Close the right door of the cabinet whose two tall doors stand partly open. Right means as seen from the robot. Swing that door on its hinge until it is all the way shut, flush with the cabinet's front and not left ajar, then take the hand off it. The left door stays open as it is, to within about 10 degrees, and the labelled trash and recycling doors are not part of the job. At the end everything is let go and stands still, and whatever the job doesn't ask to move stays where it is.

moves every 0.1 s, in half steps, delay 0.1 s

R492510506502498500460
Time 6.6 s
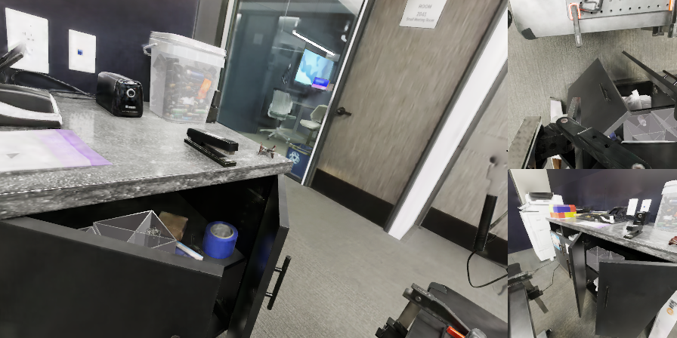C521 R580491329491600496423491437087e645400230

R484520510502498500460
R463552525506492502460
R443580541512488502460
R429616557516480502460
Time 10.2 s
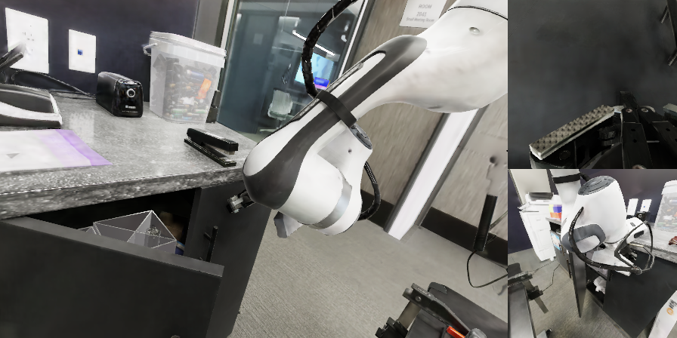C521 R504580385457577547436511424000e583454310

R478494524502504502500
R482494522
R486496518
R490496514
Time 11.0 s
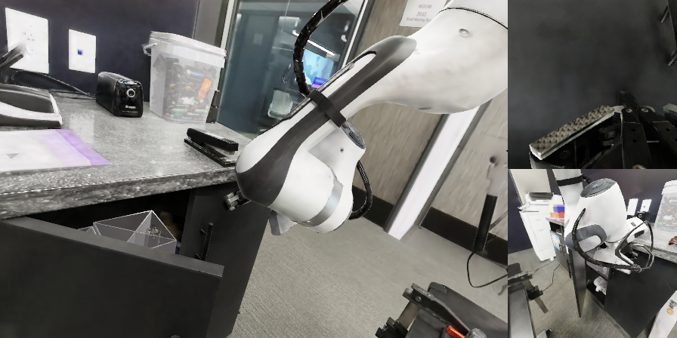C521 R503580386458577548435511425000e581456309

R490494512
R490494512
R490492512
R490492512
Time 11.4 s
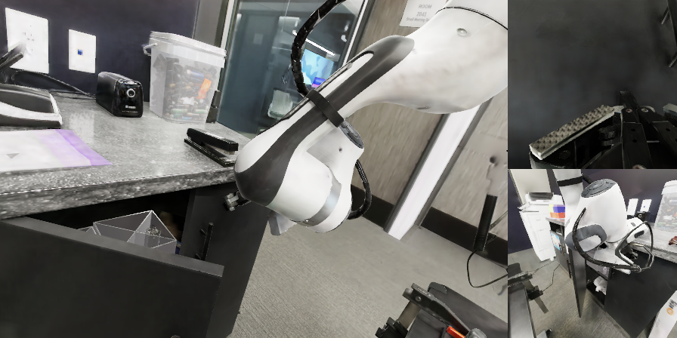C521 R503580387458578547435511425000e581455309

R498488502
R506486494
R531472471498502500540
R555460447496502498540
R578438422490502492540
R596420402484502488540
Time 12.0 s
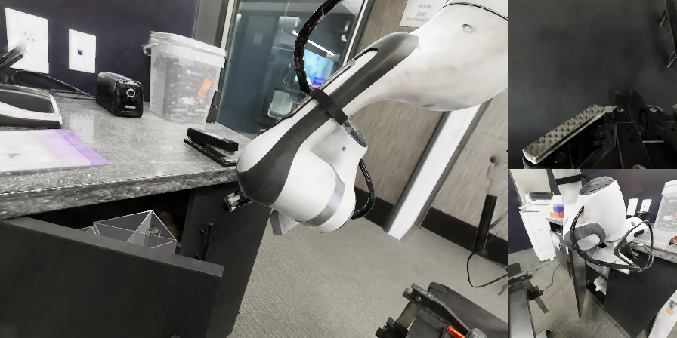C521 R507578383460579547434510426026e583449307

R600404398482502486540
R600398396480500484540
R592406406482500486540
R586418414486500488539
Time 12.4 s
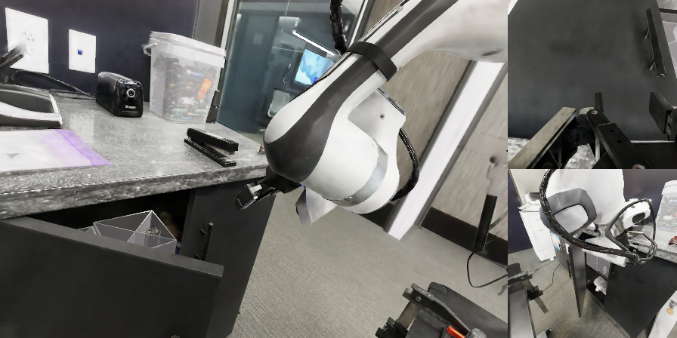C521 R515565374464583542434508426063e586434300

R571440427490500490530
R561462439492500492520
R547480453494500494511
R537490463494500494500
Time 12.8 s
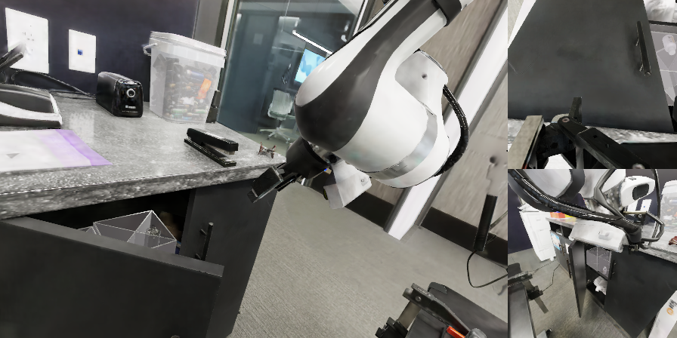C521 R520559369466585540434508426088e589425295

R531496471496500496500
R527498475
R527496475
R524496476
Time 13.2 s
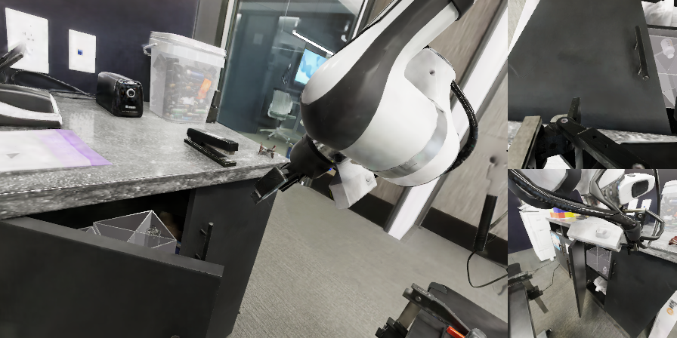C521 R521559368467586539434508426088e590424293

R522494478
R516494486
R510494492
R504498498
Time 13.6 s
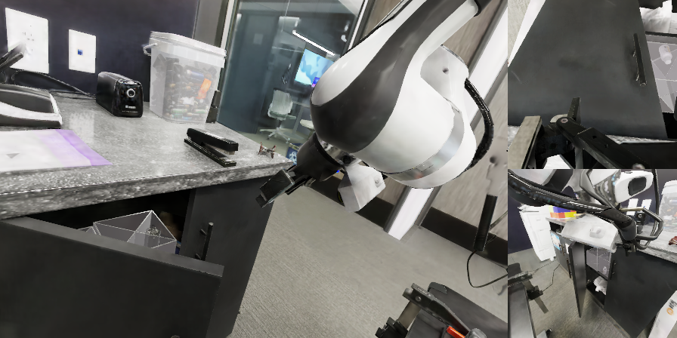C521 R524558365468586539434508426088e590422292

hold
R496502502
R494504502
R494504502
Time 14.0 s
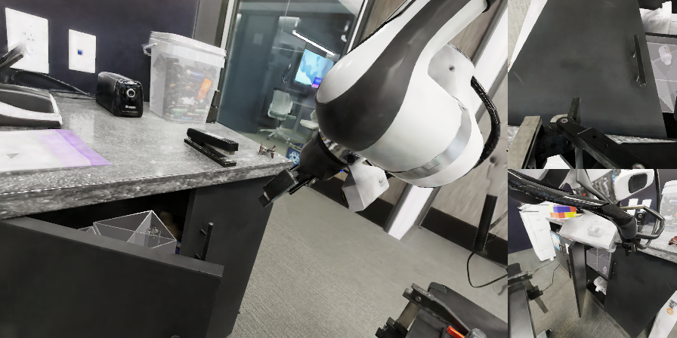C521 R524558365467586538434508426088e591421292

R494504504
R496504504
R496504504
R496504504
R498504504
R498504504
R498504504
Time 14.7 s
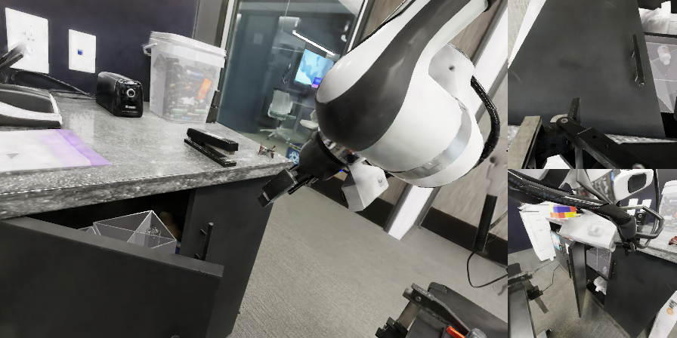C521 R524558365467586538434508425088e591422292

R498502504
R496502504
R498500504
hold
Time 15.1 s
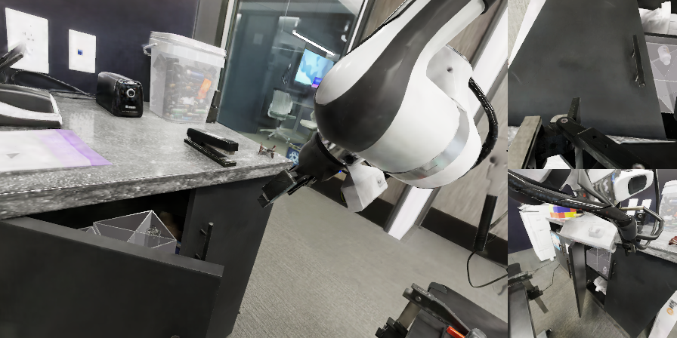C521 R524558365467586538434508425088e591422292

hold
hold
hold
hold
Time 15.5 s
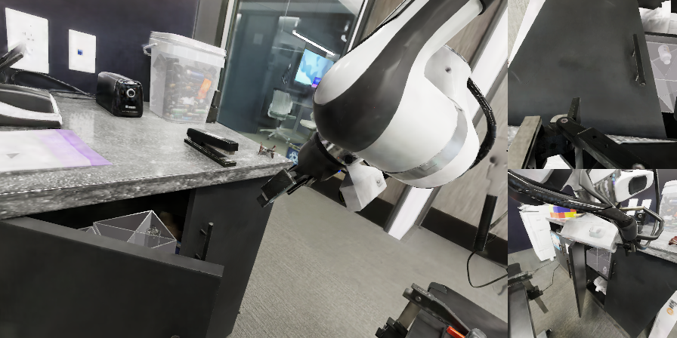C521 R524558365467586538434508425088e591422292

hold
hold
hold
hold
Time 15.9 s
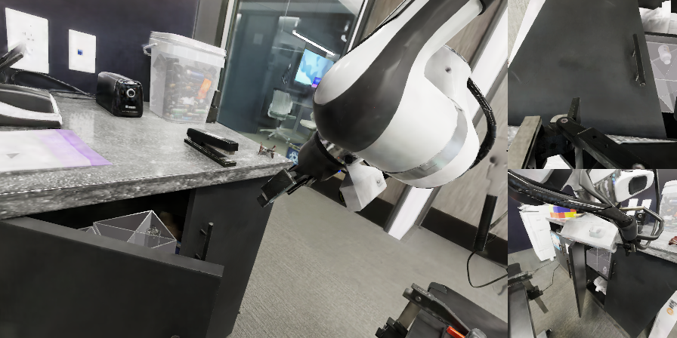C521 R524558366467586538434508425088e591422292

hold
hold
hold
hold
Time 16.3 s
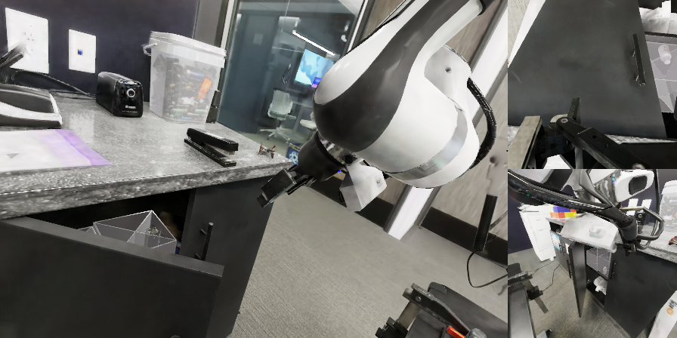C521 R524558366467586538434508425088e591422292

done
